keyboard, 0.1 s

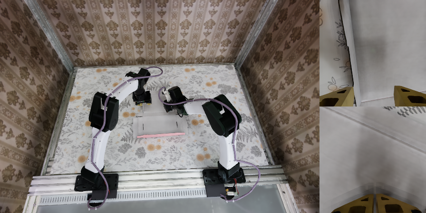R 54 920 585, -36 74 57, 85 0 53, 0. L -76 892 561, 17 98 5, 98 -17 5, 32. Camera 935, 1 86 52, 100 -1 0

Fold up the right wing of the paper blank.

L> a2 f1 s2 j1 x1
